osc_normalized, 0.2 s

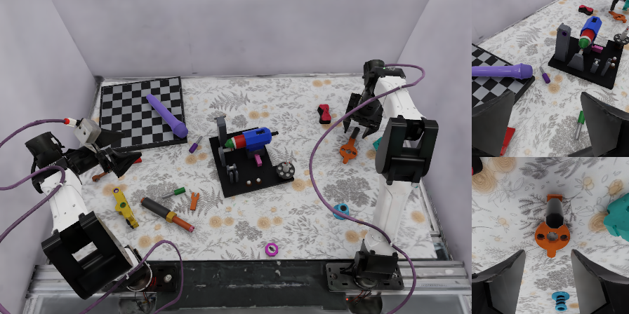R 441 -348 84, 18 -5 -98, -37 -93 -2, 53. L 300 322 236, 65 -75 -9, -75 -66 1, 80. Camera -181 24 963, 51 2 -86, 0 -100 -2

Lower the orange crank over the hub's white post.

[-0.001, 0.005, 0.009, -0.012, -0.005, 0.008, -0.16, 0.000, 0.000, 0.000, 0.000, 0.000, 0.000, -0.72]
